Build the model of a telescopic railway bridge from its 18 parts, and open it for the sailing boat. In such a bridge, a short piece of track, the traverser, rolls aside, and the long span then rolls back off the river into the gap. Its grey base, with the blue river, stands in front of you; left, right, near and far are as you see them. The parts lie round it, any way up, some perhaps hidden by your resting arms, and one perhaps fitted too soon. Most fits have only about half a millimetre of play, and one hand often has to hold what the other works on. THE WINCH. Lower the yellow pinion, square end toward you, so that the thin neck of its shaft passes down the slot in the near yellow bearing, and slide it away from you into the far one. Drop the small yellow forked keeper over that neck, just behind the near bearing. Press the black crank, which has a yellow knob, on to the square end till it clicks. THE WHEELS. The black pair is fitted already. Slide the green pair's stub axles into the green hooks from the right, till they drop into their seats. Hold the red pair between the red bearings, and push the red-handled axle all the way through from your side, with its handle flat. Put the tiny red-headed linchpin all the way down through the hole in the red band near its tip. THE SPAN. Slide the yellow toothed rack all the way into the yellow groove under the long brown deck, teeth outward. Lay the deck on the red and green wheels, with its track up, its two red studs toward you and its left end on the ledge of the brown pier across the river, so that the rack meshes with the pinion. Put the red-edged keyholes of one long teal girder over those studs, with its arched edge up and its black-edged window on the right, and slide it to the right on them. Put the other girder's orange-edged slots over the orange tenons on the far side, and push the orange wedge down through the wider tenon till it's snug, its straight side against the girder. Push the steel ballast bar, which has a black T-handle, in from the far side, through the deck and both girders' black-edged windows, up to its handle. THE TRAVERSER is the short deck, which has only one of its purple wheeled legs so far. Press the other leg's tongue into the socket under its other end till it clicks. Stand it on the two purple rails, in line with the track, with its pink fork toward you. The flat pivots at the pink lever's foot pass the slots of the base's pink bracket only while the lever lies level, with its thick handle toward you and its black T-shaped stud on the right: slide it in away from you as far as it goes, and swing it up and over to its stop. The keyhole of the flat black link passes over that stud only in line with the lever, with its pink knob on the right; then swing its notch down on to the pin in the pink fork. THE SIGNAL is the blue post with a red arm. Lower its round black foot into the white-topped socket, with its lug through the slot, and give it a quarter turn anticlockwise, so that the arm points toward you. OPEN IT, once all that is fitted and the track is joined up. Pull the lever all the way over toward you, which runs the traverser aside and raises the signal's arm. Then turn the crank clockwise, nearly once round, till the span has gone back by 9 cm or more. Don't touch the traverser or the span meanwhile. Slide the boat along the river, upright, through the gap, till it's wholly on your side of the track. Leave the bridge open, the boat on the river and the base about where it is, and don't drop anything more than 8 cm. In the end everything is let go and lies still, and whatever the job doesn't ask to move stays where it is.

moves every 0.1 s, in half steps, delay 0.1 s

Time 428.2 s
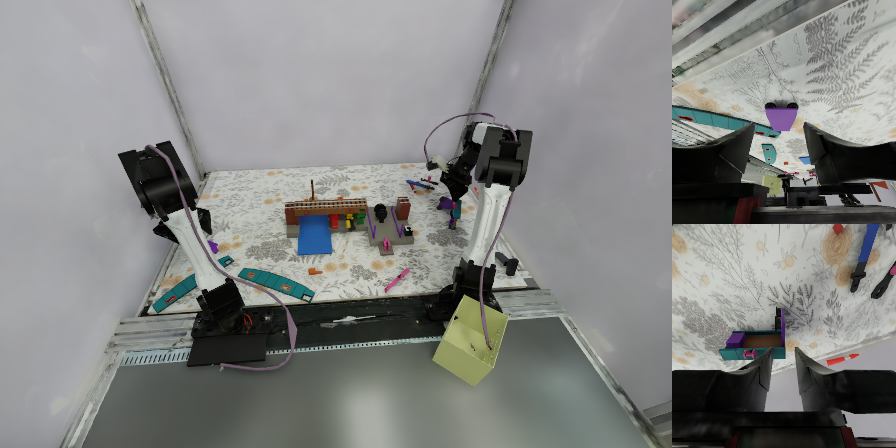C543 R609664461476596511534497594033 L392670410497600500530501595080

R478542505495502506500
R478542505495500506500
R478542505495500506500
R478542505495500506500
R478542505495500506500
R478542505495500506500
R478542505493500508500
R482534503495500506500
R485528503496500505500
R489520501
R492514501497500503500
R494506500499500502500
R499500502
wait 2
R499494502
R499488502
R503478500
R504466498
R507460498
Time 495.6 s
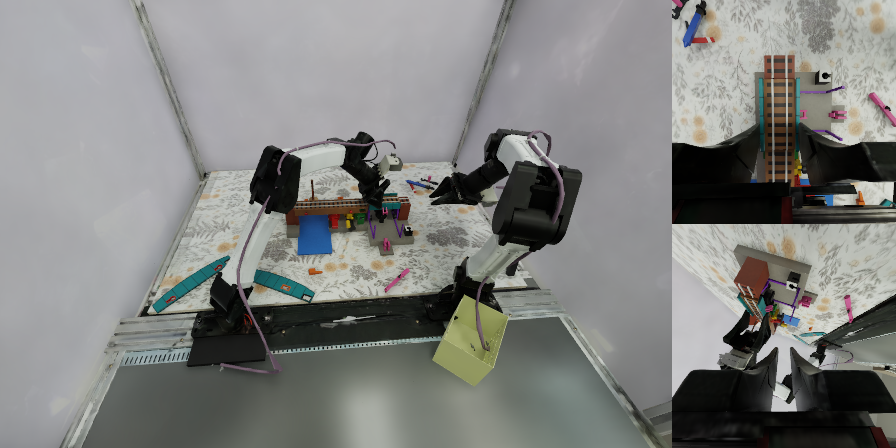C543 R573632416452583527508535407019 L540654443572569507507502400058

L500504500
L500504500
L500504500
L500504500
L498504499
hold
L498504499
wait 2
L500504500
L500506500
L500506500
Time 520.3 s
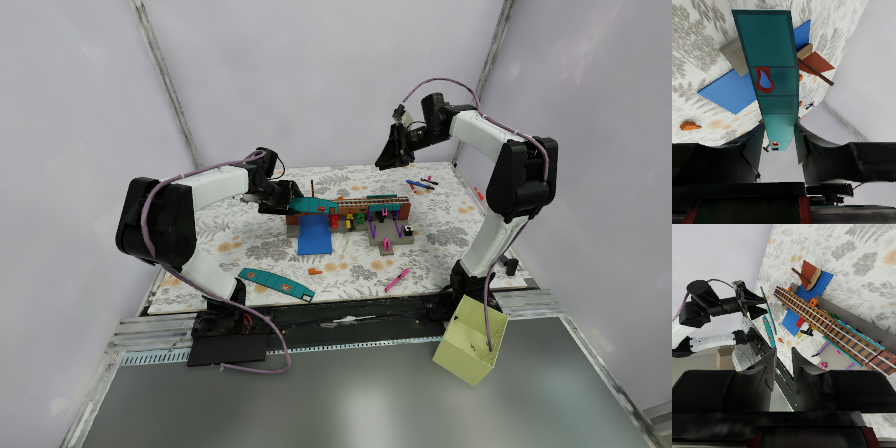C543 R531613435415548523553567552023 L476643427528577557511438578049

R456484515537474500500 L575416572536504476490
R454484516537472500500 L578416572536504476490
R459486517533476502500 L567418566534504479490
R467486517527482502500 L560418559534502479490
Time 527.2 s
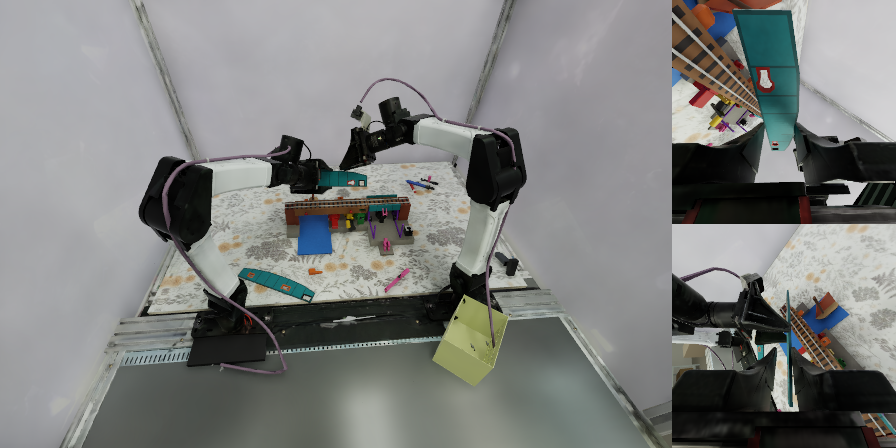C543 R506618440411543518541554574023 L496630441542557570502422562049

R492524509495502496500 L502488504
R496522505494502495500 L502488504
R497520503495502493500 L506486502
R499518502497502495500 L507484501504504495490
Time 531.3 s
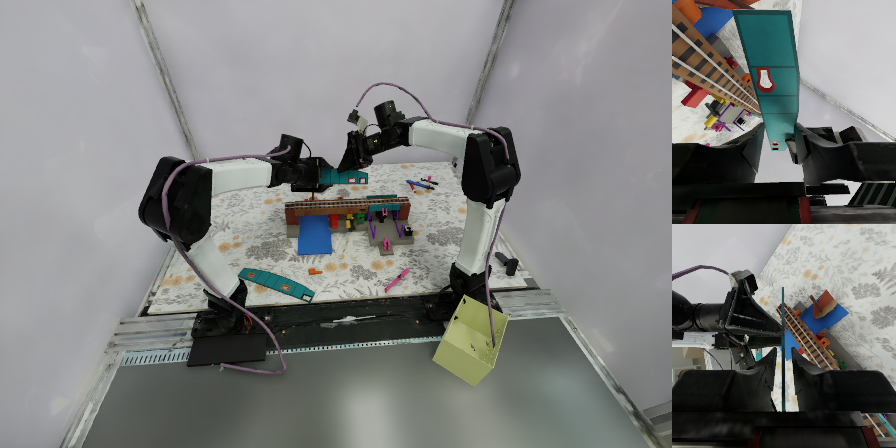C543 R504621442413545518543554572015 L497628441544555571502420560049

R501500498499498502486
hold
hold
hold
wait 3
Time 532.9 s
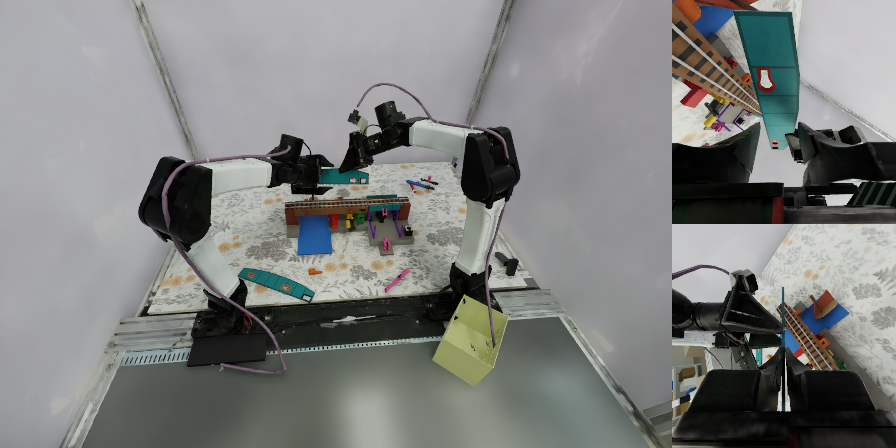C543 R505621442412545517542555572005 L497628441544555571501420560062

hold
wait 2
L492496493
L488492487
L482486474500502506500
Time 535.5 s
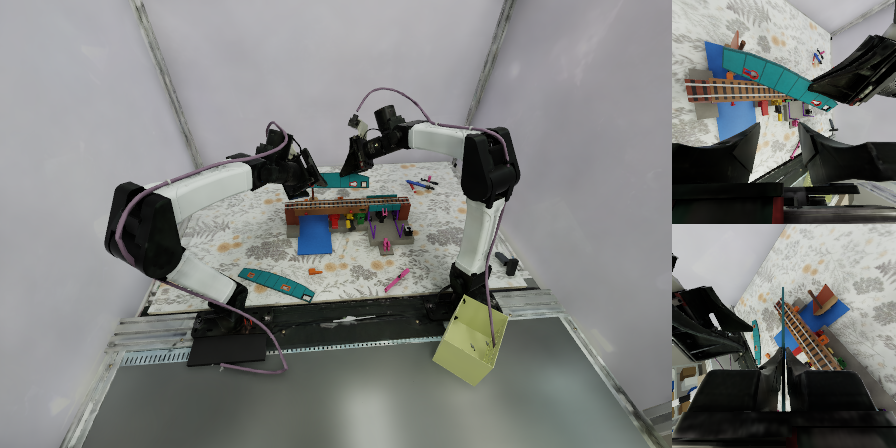C543 R505627441413546516542554573005 L487625424542555572583445494062

R480500467545458518496 L478532470517538554500
R479492466553456522496 L478532470514540554500
R479486466556454524496 L477532472514540554500
R482484466557456525496 L477532472515540553500
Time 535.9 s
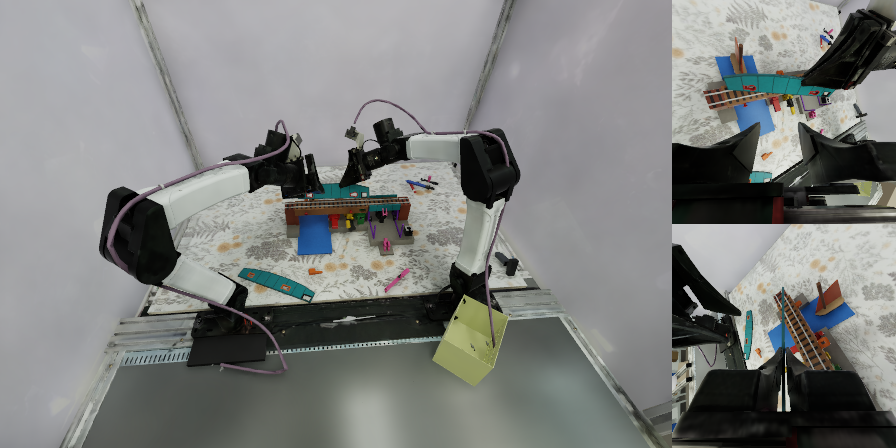C543 R504634437409542508528544585005 L485627420543557570590464474062

R482482466560456525496 L477528472515540553500
R485490466560458525496 L478526470517542551500
R485496466561458524496 L477528472517540551500
R486504470560460522496 L475530474514542551500
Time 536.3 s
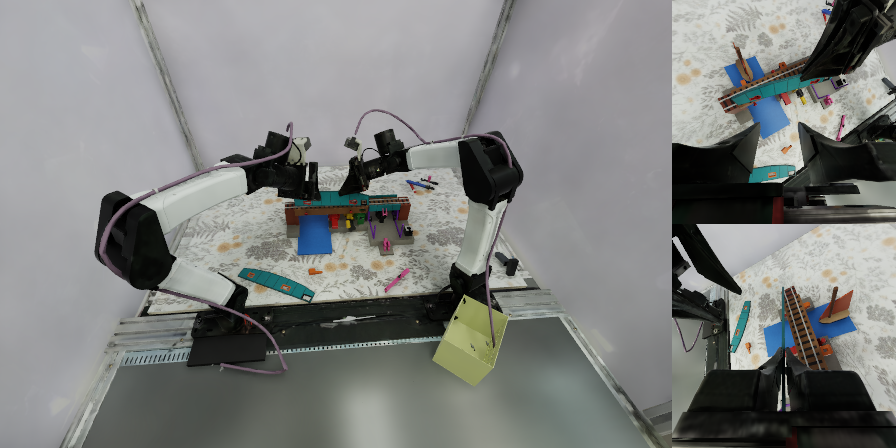C543 R504638432406535501511527596005 L483628417544559568588485456062

R488512474557464520496 L475532474514542551500
R489514480548470518496 L477530475514542551500
R489518485539476515496 L478530473514544551500
R487520491528482513496 L479528472512544550500
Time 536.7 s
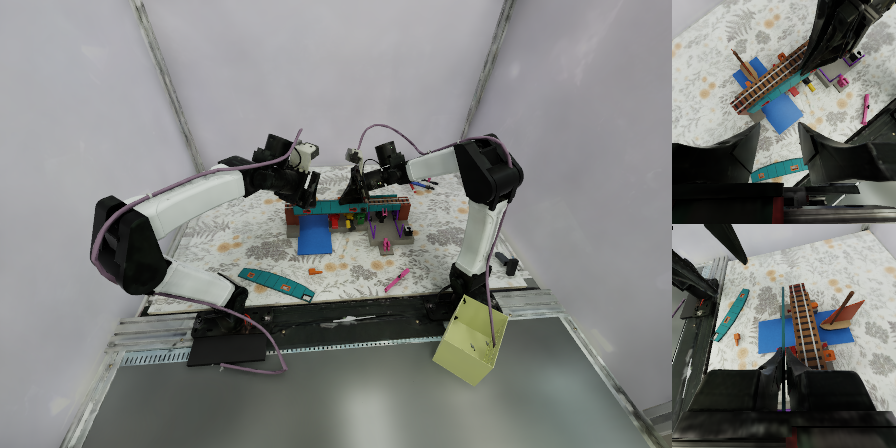C543 R504644430405531497499509600005 L481629413544561565579507440062

R487528494519486511496 L477528472512544550500
R488530495513488509496 L477528472512544550500
R490528494508488507496 L477530472512544550500
R490512494508490507496 L477530475512544550500
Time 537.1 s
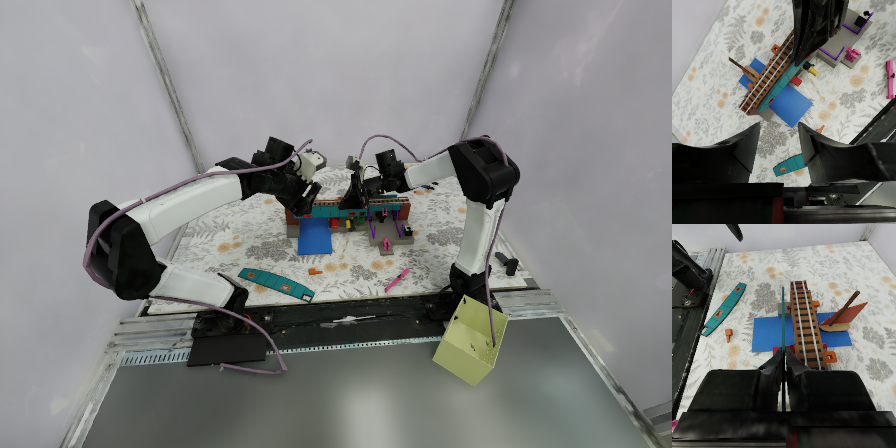C543 R504649430405530496497503600005 L479630410545564562563526427062

R490500494508490507496 L477530475511544549500
R491496492506490508496 L477530475511544549500
R492498491505490507496 L478528473511546549500
R492500491503490505496 L478528473511546549500
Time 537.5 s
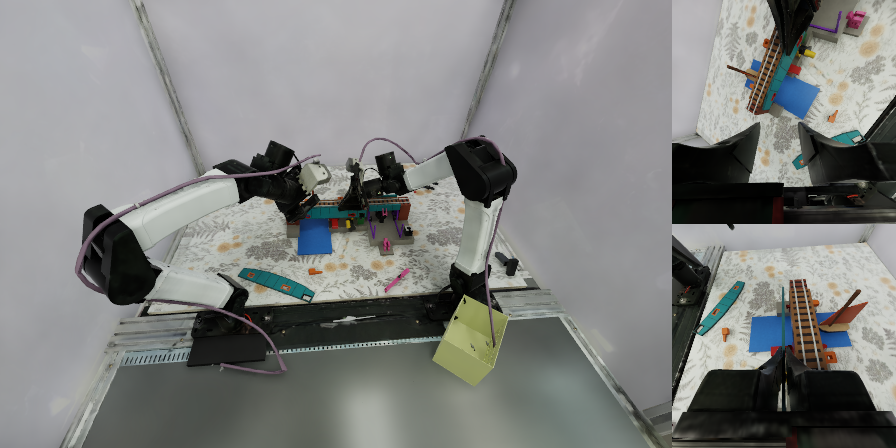C543 R503649430404528497497501600005 L477631407545567559542542420062

R493500489502490504496 L478528473509546548500
R493500489500492503496 L478530473509546548500
R494498492502494501496 L477530472508548549500
R495498496 L479530472508548549500
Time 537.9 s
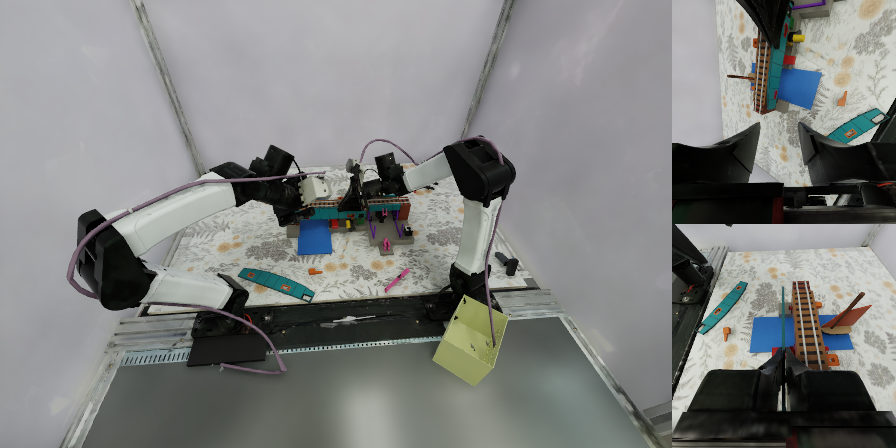C543 R503650429404527494494501600005 L475632404544571555517554418062

L478530473508546546500
L481528479504536538500
R500498503 L481528479503534537500
R500498503 L483526477503536537500
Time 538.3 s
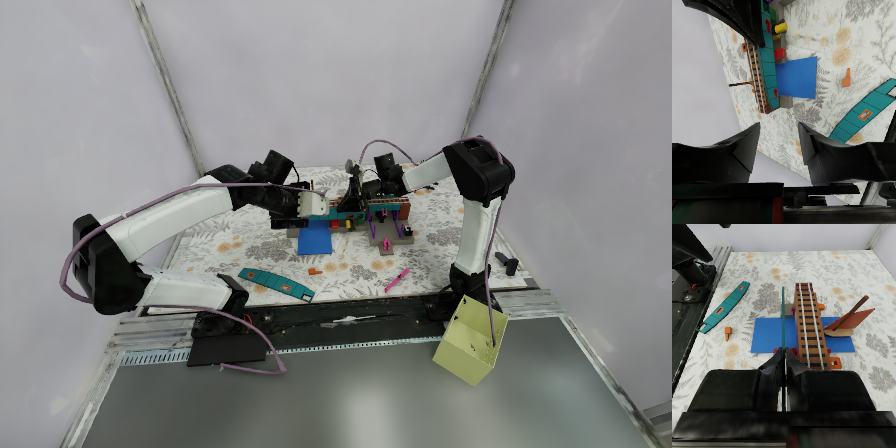C543 R502650428404527493492500600005 L474632402542574552494560420062

R500498503 L486526480501532533500
R500498503 L486526480501528530500
R500498503 L486526483499524528500
R500498503 L489526485496518523500
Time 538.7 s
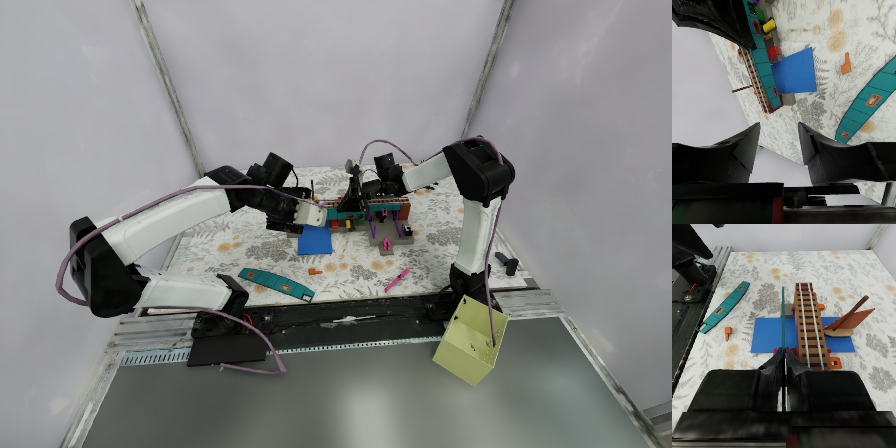C543 R502650428404527493492500600005 L473633400541576550478562424062

R500498503 L489524488494512519500
L489524491494508513500
R500498503 L492522491492506512500
R500498503 L492522491494504510500
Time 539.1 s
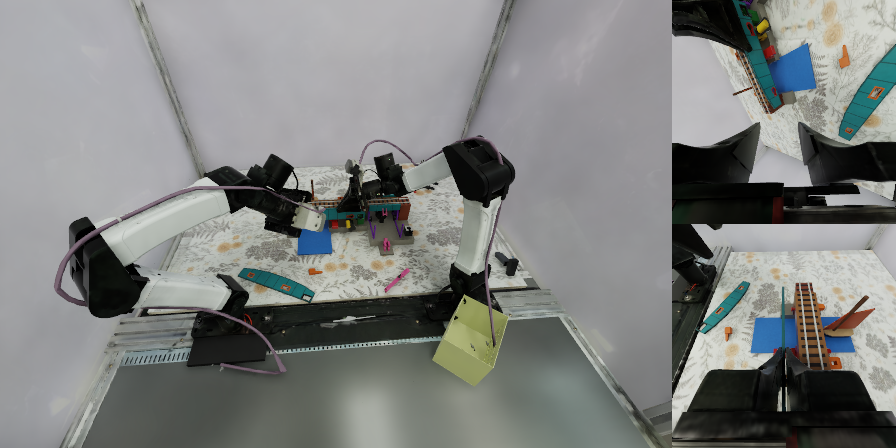C543 R502650428404527493492500600005 L472633400540577549473562426062

R500498503 L493522489494504510500
R500498503 L494520492494504510500
L494516495493502508500
L497510497496502505500
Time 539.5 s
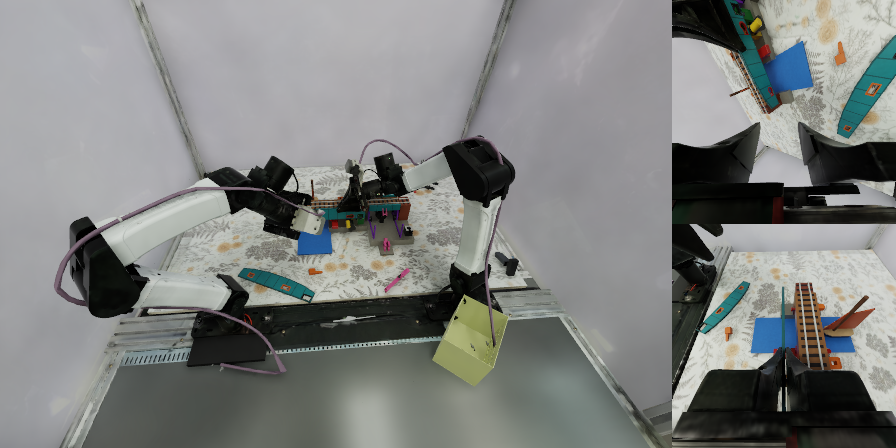C543 R502650428404527493492500600005 L472635399538579547470559425062

L498506499
hold
hold
hold
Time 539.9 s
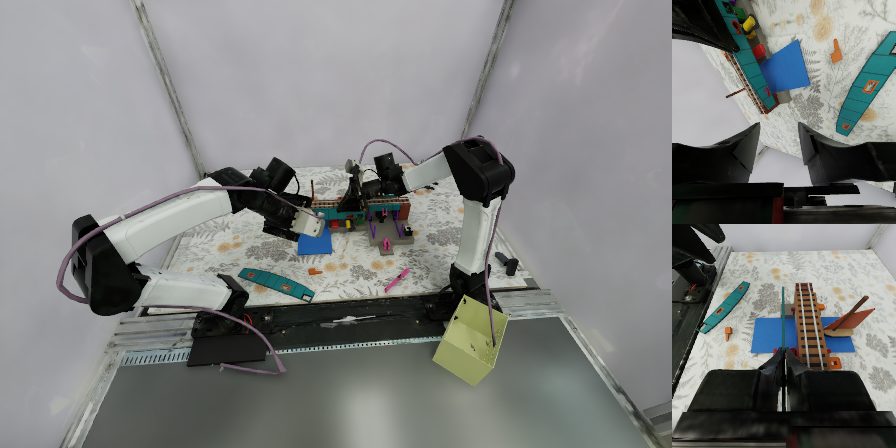C543 R502650428404527493492500600005 L471636398537581546468558425062

hold
R502500507
R502500510
R502500513
R503504515 L502496501
R504508514 L502496501
R504512514497502500496 L502496501
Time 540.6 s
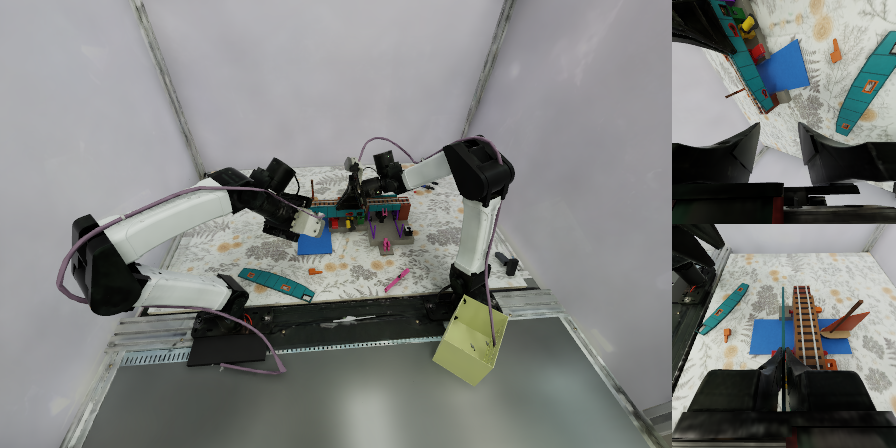C543 R501648430404527493492500600005 L471636398537581546468558425062

R505510510 L502496501
R506508508
R505504507
R505504507
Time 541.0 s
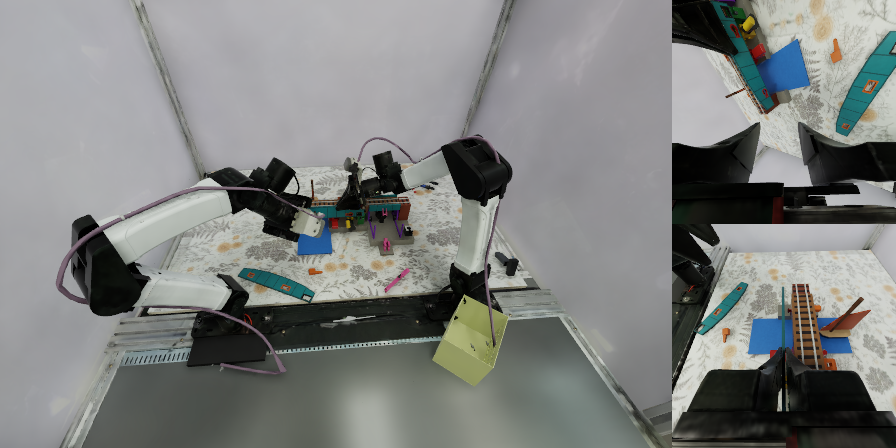C543 R502649430404527493493500600005 L471636398537581546468558425062

R505504507
R505504507
R503504505
hold
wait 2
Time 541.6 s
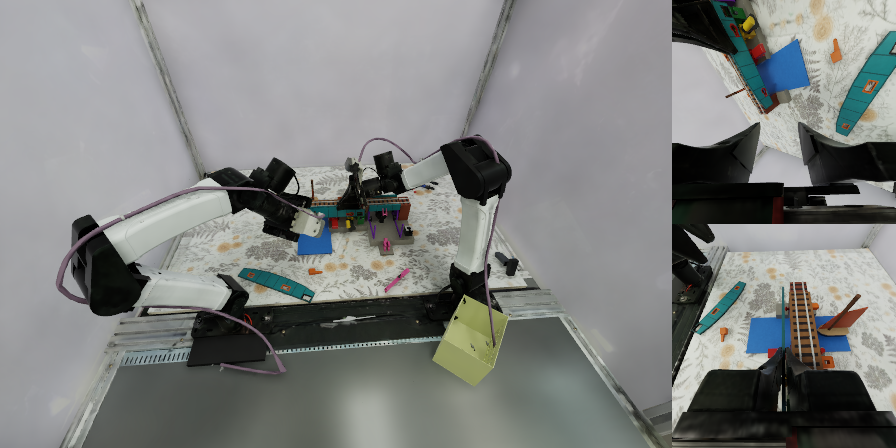C543 R502650432404527494494500600005 L471636398537581546468558425062

hold
R501502496
R502502494
R502502494
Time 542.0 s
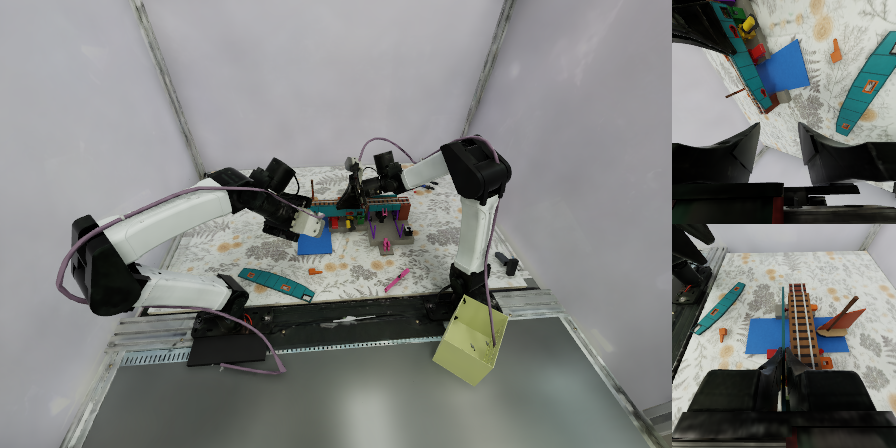C543 R502649432404526494493500600005 L471636398537581546468558425062

R502502494
R502502494
R501502496
R501502496
R501502496
R503504497
R503504497
R503502497
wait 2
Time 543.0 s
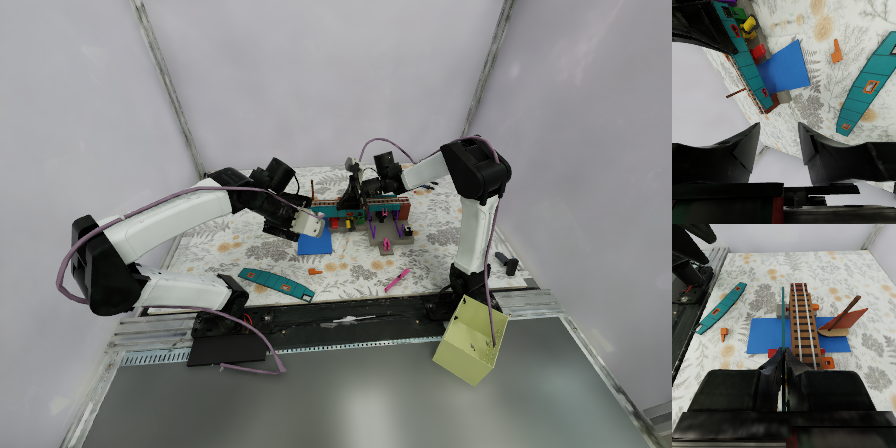C543 R502650432404526494493500600005 L471636398537580546468558425062

hold
R500500503
R500500506
R499500504
R499500504
R497500503
R497500503
R497500503
R497500503
R497498503
R496498505
R496496505
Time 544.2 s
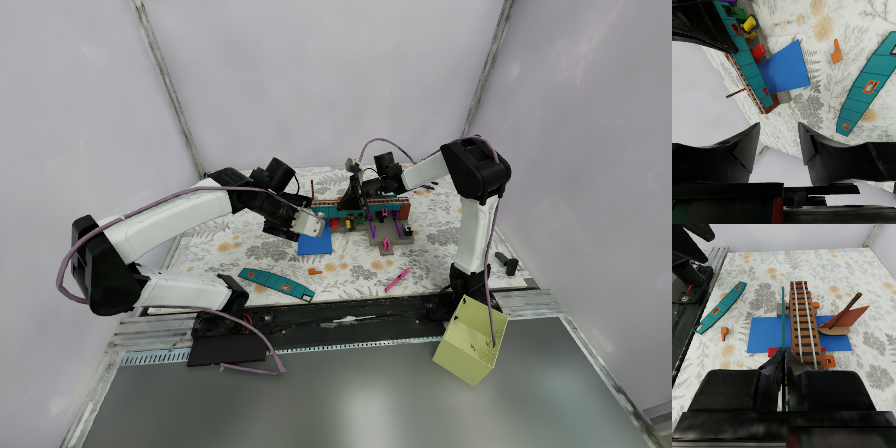C543 R503651431404527493493502600005 L471636398537580546468558425062

R498494506
R498492506
R497494503
R499496502
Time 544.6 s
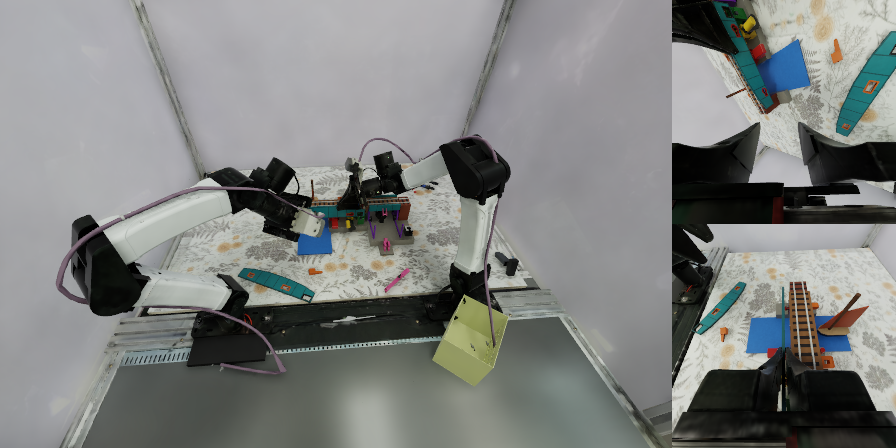C543 R502650432404527493493501600005 L471636398537580546468558425062

hold
R500500503
R500500506
R500500506
R500500506
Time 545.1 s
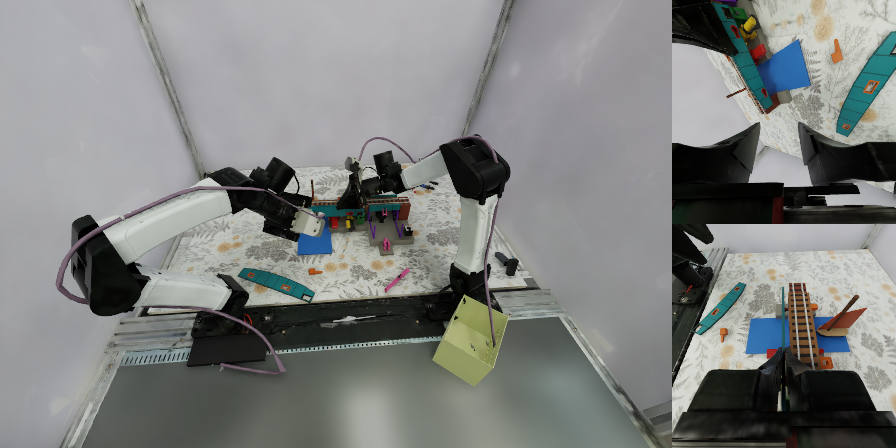C543 R502650432404526493493501600005 L471636398538580546468558425062

hold
hold
R500502506
R501502508
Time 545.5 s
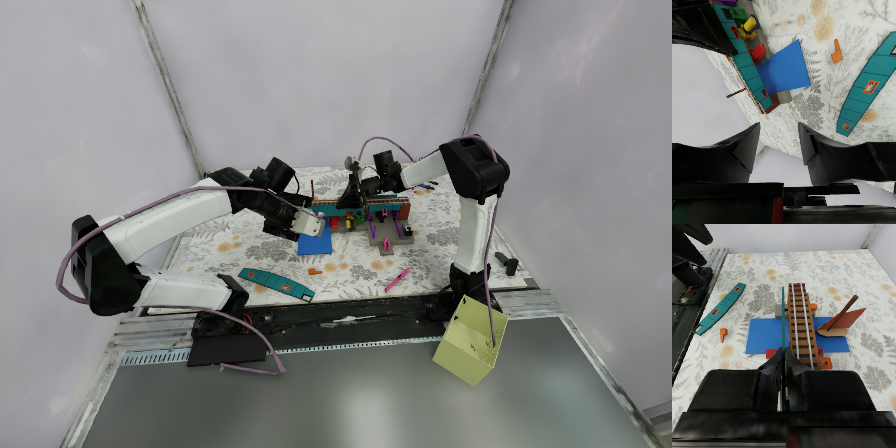C543 R502650432404526493493501600005 L471636398538580546468558425062

R501502508
R502502507
R502502507
R502502507
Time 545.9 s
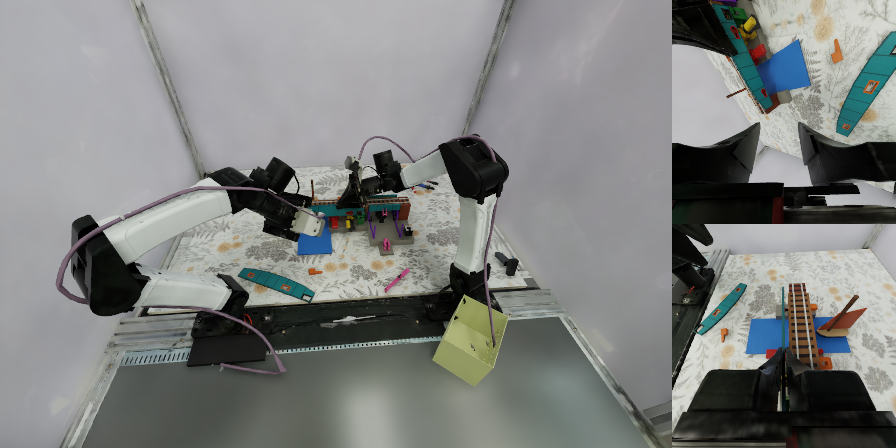C543 R502650433404526492492502600005 L471636398538580546468558425062

R502502507
R502502507
R500502506
R500502506
R500502506
R500502506
R500502506
R500502506
R500502506
R500502506
R500502506
R500502506
R500502506
R500500503
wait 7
R500500500
R501498498
hold
hold
hold
hold
hold
hold
R500500487
R500500484494496500496
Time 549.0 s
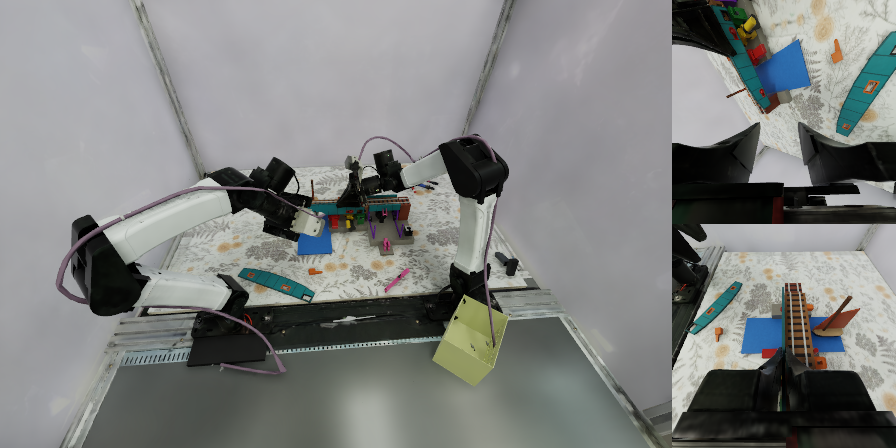C543 R502650434404527494494498600005 L471636398538580546469558425062

R499498486496496499496
R500500487
R500500487
R500500487
R499500489
R501500490
R502500491
R502500491
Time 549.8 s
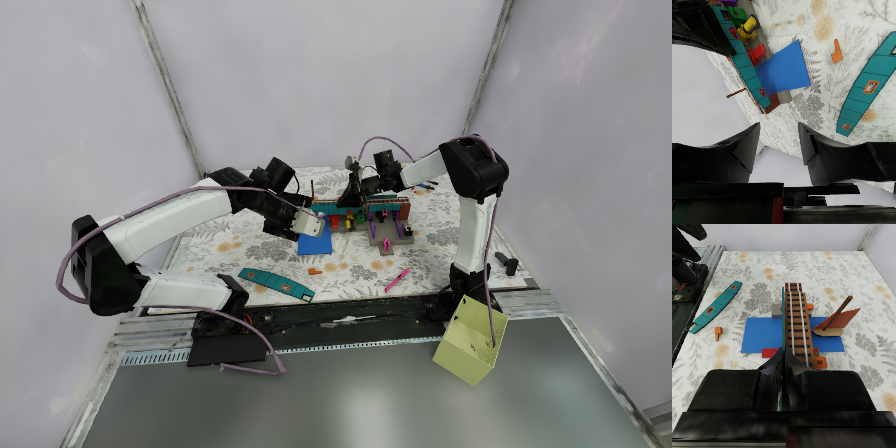C543 R502650434404527494494498600005 L471636398538580546469558425062

R502500491
R501500493
R500500494
hold
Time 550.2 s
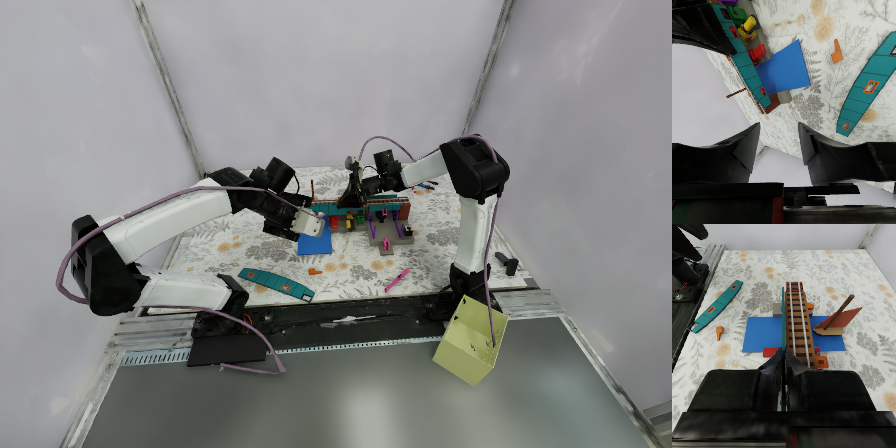C543 R502650434404528494493499600005 L471636398538580546469558425062

R498498499
R499498502
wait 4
R499498502
R499498504497498503496
R499498504
R497498503
